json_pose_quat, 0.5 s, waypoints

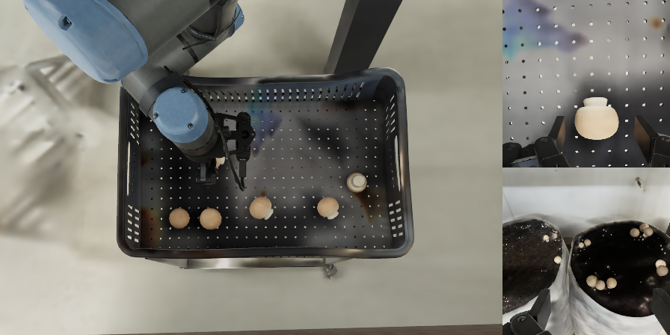R 377 -306 1372, 84 4 -54, 3 -100 -1, 88. L -376 87 699, 0 -9 -100, -100 1 0, 64. Camera -626 -3 1892, 19 1 -98, -1 -100 -1
{"right": {"position": [0.377, -0.306, 1.372], "rotation": [0.014, -0.877, -0.012, -0.481], "gripper": 0.088}, "left": {"position": [-0.376, 0.087, 0.699], "rotation": [0.033, 0.702, -0.711, 0.033], "gripper": 0.064}}

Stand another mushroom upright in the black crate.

{"left": {"position": [-0.374, 0.089, 0.673], "rotation": [0.113, 0.693, -0.703, 0.116]}}
